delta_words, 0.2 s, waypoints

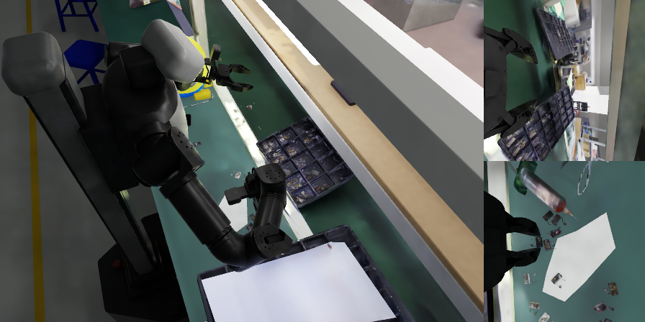R 69 1163 665, 1 100 1, -33 0 94, 30. L 49 950 1216, 96 26 9, 9 2 -100, 92. Camera 1175, 0 78 63, 100 0 0

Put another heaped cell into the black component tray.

R left 1 up 9 near 1 tipaway 0 close 9
